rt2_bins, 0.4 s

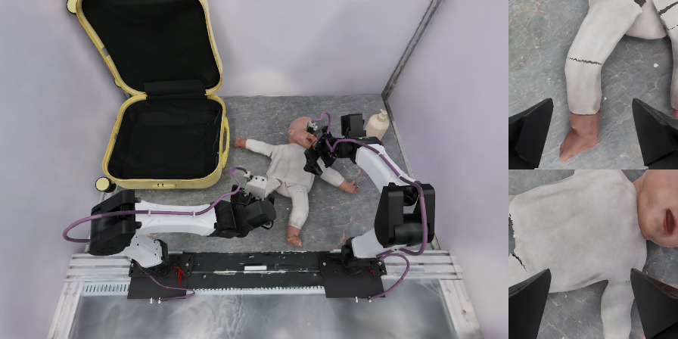R 335 -201 119, 40 62 -67, 81 -59 -6, 87. L 175 1 95, 76 -25 -60, -30 -95 1, 82. Camera -181 -8 937, 50 1 -86, 0 -100 -1

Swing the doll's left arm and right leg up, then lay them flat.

0 110 96 114 136 114 121 0 130 131 114 126 128 129 16
